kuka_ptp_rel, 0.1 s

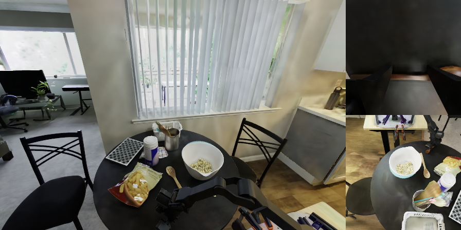R joints 54 148 101 -23 4 11, 322 424 20, 25 23 -94, 67 -74 0, 62. Camera -83 519 810, 87 -25 -42, -27 -96 1

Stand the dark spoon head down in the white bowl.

PTP_REL {A1 -0.22, A2 -0.79, A3 0.04, A4 -1.21, A5 -1.31, A6 -5.75}
GRIP(52.7)
